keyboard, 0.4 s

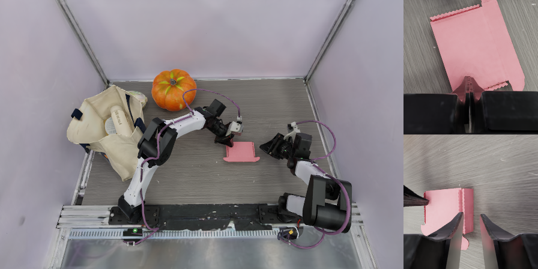R 271 905 453, -40 54 74, 79 61 -2, 23. L 121 915 473, 76 58 -31, -33 -7 -94, 0. Camera 962, -2 87 50, 100 2 0

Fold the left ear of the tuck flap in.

L> r1
